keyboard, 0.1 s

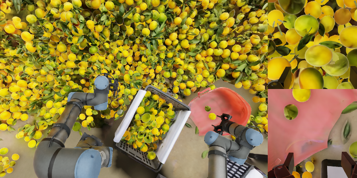R 560 1081 -112, -10 98 16, -48 10 -87, 69. L -222 1125 162, -11 99 13, -16 11 -98, 79. Camera 1344, -1 99 10, 100 1 0

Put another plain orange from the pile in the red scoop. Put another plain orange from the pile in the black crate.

L> a2 f14 w2 x1
